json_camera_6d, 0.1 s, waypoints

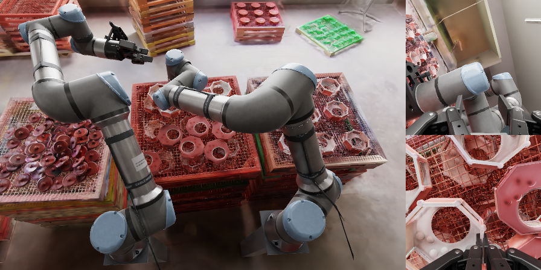R -120 -142 1129, -3 53 85, 97 21 -11, 5. L -219 -318 885, 97 20 -13, -9 -18 -98, 55. Camera 954, 0 -53 -85
{"right": {"position": [-0.120, -0.142, 1.129], "rotation": [0.239, -0.818, 0.524, 0.971, 0.215, -0.107], "gripper": 0.005}, "left": {"position": [-0.219, -0.318, 0.885], "rotation": [0.220, -0.963, 0.157, -0.095, -0.181, -0.979], "gripper": 0.055}}

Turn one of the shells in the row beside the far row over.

{"right": {"position": [-0.121, -0.128, 1.155], "rotation": [0.242, -0.818, 0.522, 0.970, 0.220, -0.105], "gripper": 0.000}, "left": {"position": [-0.219, -0.318, 0.884], "rotation": [0.225, -0.962, 0.152, -0.091, -0.176, -0.980], "gripper": 0.055}}
